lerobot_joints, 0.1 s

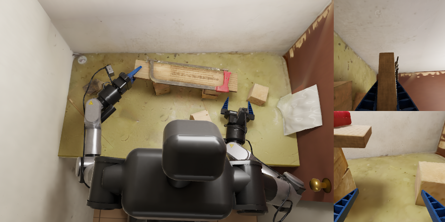R joints 2 -52 44 -108 68 56 25, 404 -310 83, 97 -16 -20, -16 -99 -2, 100. L joints -11 25 6 -86 -69 -44 -90, 509 180 193, 77 -64 -4, 0 -7 100, 21. Camera -27 28 1275, 30 1 -96, 4 -100 0
{"right_j1.pos": 2.3, "right_j2.pos": -52.0, "right_j3.pos": 44.4, "right_j4.pos": -108.4, "right_j5.pos": 68.2, "right_j6.pos": 55.7, "right_j7.pos": 25.4, "right_grip.pos": 99, "left_j1.pos": -11.3, "left_j2.pos": 25.1, "left_j3.pos": 5.7, "left_j4.pos": -86.4, "left_j5.pos": -69.0, "left_j6.pos": -44.1, "left_j7.pos": -90.2, "left_grip.pos": 21}

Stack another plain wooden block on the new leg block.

{"right_j1.pos": 7.0, "right_j2.pos": -49.0, "right_j3.pos": 36.8, "right_j4.pos": -100.5, "right_j5.pos": 69.5, "right_j6.pos": 55.0, "right_j7.pos": 30.4, "right_grip.pos": 100, "left_j1.pos": -11.3, "left_j2.pos": 25.1, "left_j3.pos": 5.7, "left_j4.pos": -86.4, "left_j5.pos": -69.0, "left_j6.pos": -44.1, "left_j7.pos": -90.2, "left_grip.pos": 0}
